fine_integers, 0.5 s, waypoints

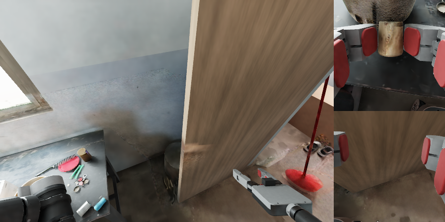R 384 -408 105, 74 0 -67, 1 -100 1, 106. L 212 531 35, 61 33 -72, 48 -88 1, 28. Base. Camera 78 2 839, 72 0 -70, 0 -100 0
38358,-40787,10454,28653,178,12729,10600,21154,53108,3478,-26707,-6925,-10767,2808,0,0,0

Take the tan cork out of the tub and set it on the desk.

38321,-40752,10411,28664,243,12718,10600,20724,53093,3505,-23707,-6184,-15103,2751,-2,-3,9
